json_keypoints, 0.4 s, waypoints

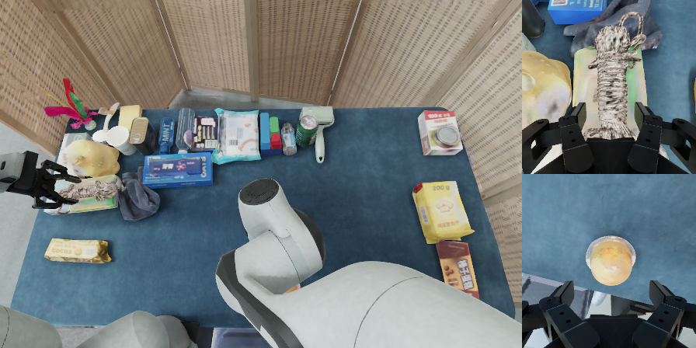R 195 -42 101, -35 -18 -92, 45 -89 1, 85. L 377 581 78, 10 -49 -87, -98 -20 0, 55. Camera 152 -11 852, 39 5 -92, 9 -100 -2
{"right": {"points": [236.9, -20.8, 211.9, 171.9, 4.7, 101.1, 218.8, -89.1, 101.7]}, "left": {"points": [364.7, 639.7, 182.2, 340.4, 573.7, 77.9, 414.1, 589.0, 78.2]}}

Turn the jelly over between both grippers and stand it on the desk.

{"right": {"points": [220.5, -29.6, 166.0, 155.3, -4.1, 55.3, 202.2, -98.0, 55.8]}, "left": {"points": [363.1, 635.8, 228.6, 337.9, 571.8, 123.4, 411.9, 584.1, 124.9]}}
